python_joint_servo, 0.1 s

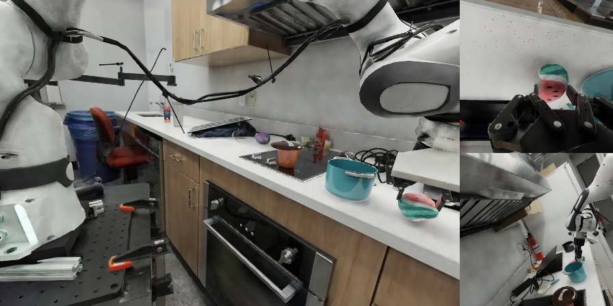R joints -33 43 11 -90 31 147 -77, 725 -252 42, 43 25 -87, -46 89 3, 58. Camera 200 -465 233, 37 89 -26, 93 -37 5
arm.servo_j([-0.572, 0.754, 0.194, -1.578, 0.550, 2.558, -1.349])
arm.gripper.move(0.058)

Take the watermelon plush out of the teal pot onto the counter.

arm.servo_j([-0.594, 0.778, 0.214, -1.567, 0.580, 2.598, -1.395])
arm.gripper.move(0.074)
